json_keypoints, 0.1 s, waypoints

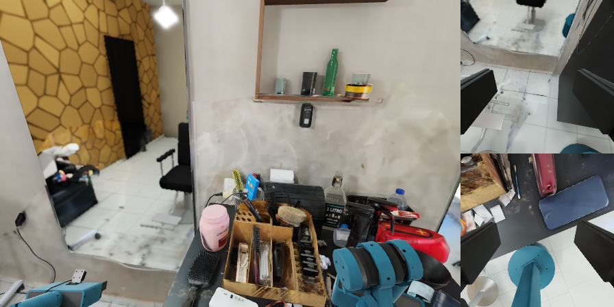R 384 -320 142, 30 -19 -93, -52 -86 0, 72. L 544 420 43, 77 -1 -64, -1 -100 1, 72. Base. Head 0 21. Camera 46 0 681, 93 -2 -36, -1 -100 2
{"right": {"points": [347.6, -297.5, 254.1, 407.8, -280.5, 141.9, 360.2, -359.2, 142.1]}, "left": {"points": [451.8, 421.6, 119.7, 543.4, 374.3, 42.9, 544.1, 466.3, 42.2]}, "base": [0.0, 0.0, 0.000], "head": [0.000, 0.363]}

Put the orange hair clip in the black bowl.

{"right": {"points": [345.8, -296.9, 253.7, 407.1, -280.3, 141.9, 359.7, -359.2, 142.1]}, "left": {"points": [451.6, 420.9, 119.4, 543.5, 374.1, 42.7, 544.0, 466.1, 42.3]}, "base": [14.8, 0.6, 0.000]}
